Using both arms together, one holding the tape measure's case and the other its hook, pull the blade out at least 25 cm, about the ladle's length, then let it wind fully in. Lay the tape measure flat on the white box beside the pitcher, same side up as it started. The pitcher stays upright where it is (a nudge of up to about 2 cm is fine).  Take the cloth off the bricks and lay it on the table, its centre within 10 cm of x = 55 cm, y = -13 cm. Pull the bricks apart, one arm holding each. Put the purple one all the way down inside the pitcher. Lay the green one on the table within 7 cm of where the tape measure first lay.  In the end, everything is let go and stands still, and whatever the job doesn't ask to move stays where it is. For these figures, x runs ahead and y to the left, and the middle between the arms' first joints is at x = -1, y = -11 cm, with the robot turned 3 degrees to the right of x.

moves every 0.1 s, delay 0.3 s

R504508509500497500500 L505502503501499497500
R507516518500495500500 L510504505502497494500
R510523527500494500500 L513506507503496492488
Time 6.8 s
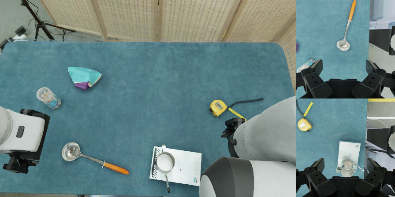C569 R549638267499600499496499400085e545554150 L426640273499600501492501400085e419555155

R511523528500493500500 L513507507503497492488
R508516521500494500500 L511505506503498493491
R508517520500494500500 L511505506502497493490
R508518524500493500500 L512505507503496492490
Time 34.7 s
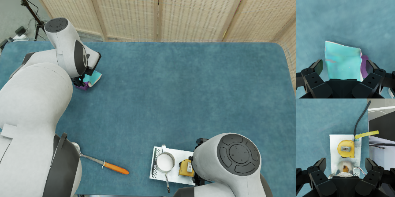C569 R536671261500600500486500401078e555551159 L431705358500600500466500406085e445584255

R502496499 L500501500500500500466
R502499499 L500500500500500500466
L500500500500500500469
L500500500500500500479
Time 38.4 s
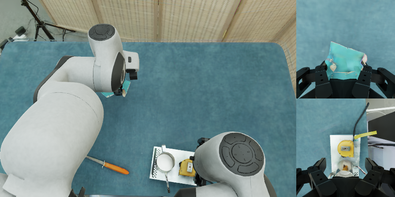C569 R536668261500600500485500401078e555552156 L474693337500600499510499401051e458572237

L512508494501495500500
L510508496501497500500
L507511497500496500500
L509514496500496500500
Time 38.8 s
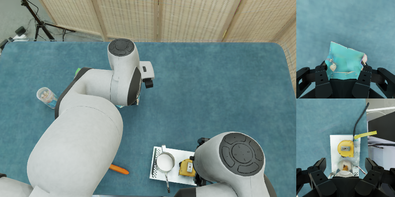C569 R536668261500600500485500401078e555552156 L482698332500600499522499402051e462573235

L510512498501496500500
L507507499501497500500
L503504499
L503504500500499500500
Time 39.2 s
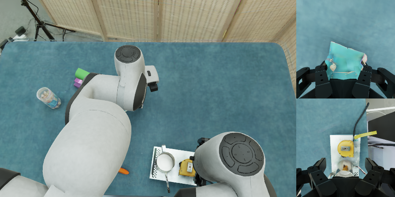C569 R536668261500600500485500401078e555552156 L486704330500600500528500404051e465575235

L503505500
L504506500500498500500
L504507499
L503507500
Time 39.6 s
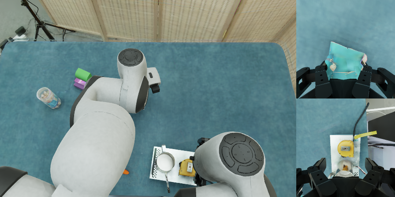C569 R536668261500600500485500401078e555552156 L487706329499600499529500404051e466576235

L503505500
L502503500
L502501500
hold
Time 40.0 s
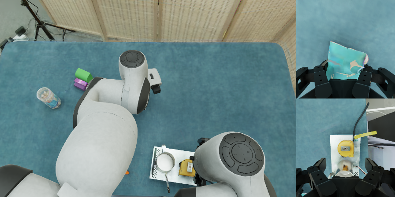C569 R536668261500600500485500401078e555552156 L487708329499600499531500405051e467577235

hold
hold
hold
L500500500501496500509
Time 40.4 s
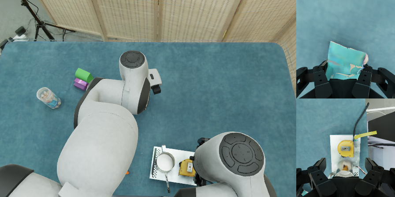C569 R536668261500600500485500401078e555552156 L488708329499600499531500405051e467577236

L500500500500493500509
L500497500500492500525
L500493501500490500518
L497482502500489500521
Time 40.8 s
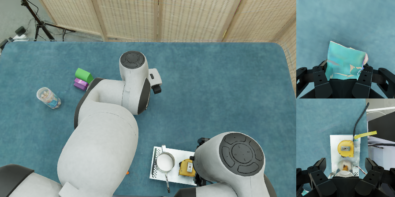C569 R536668261500600500485500401078e555552156 L488708329500600500536500407061e467577235

L494474502500488500512
L483469507500488500505
L473471510500489501500
L467482513500490501500
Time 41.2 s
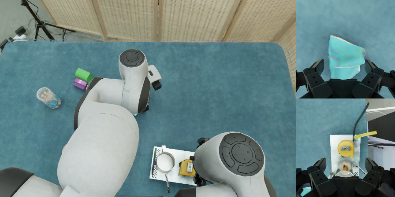C569 R536668261500600500485500401078e555552156 L488704330500600500549500413083e467576234

L468489514500492500500
L469494514499493500500
L469493515499493500500
L470492516500492500500
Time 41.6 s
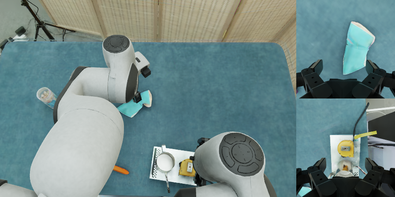C569 R536668261500600500485500401078e555552156 L477695335500600500562500422085e463572234

L469492516500492500500
L481495509500496500500
L482495509500496500500
L478494511500494500500
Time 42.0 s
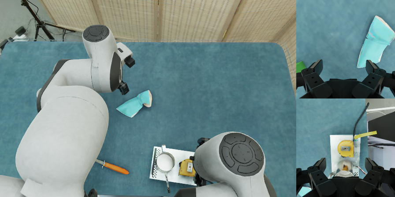C569 R536668261500600500485500401078e555552156 L464693341500600500571500430085e460573237

L466493516500492501500
L478494511499495500500
L483496510499496500500e490502508
L479498512500494500500e489503510
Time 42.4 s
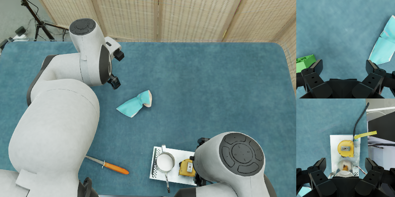C569 R536668261500600500485500401078e555552156 L452691347500600500578500437085e457574240

L464497517500492500500
L465500515500492500500
L478503513500494500500
L483505511500495500500
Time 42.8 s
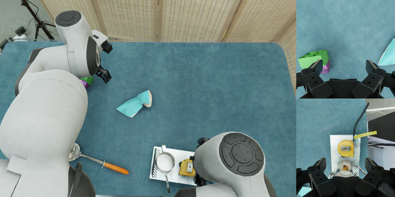C569 R536668261500600500485500401078e555552156 L441690352500600500583500445085e454576245

L483503509500496500500
L489499505
L493500504499498500500
L494502504499497500500
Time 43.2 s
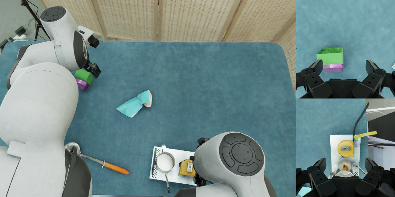C569 R536668261500600500485500401078e555552156 L434692357500600500587500451085e451580249

L490502505
L491501504500499500500
L495499503500499500500
L495500504500498500500
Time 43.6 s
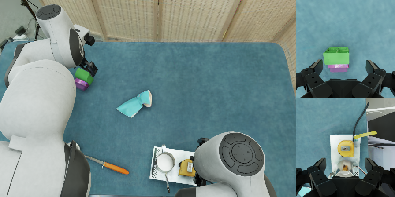C569 R536668261500600500485500401078e555552156 L429694359499600499589500455085e450582252

L494501504
L494500503
L497499501
L499498500
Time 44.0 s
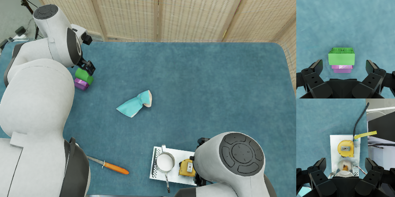C569 R536668261500600500485500401078e555552156 L427695360499600500590500457085e449583253

L500498500
L500498500
L500498500
L499498500
L499498500
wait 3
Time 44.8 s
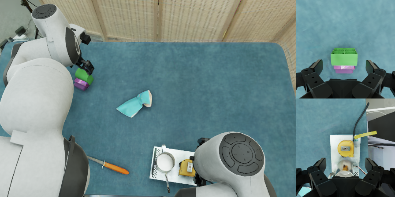C569 R536668261500600500485500401078e555552156 L426695360500600500590500457085e449584254

hold
L500509500
L500518500
L500524501
L500521502
L500514502
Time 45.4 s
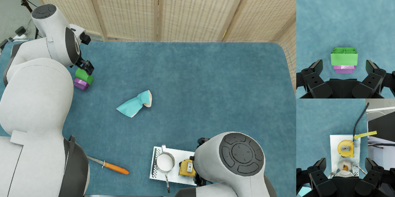C569 R536668261500600500485500401078e555552156 L427696360500600499590500457085e449584254

L500510502
L499509502
L500509502
L500508502
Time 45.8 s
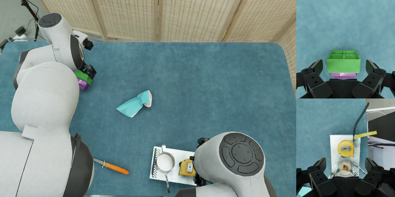C569 R536668261500600500485500401078e555552156 L427704360499600499590500457085e449588256

L500508501
L500506501
L500505501
L500505502
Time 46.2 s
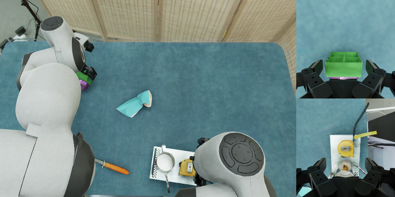C569 R536668261500600500485500401078e555552156 L427708360499600499590500457085e449590257

L500504502501501500460
L500502502501501500460
L500500501500500499460
L500500500500499499460
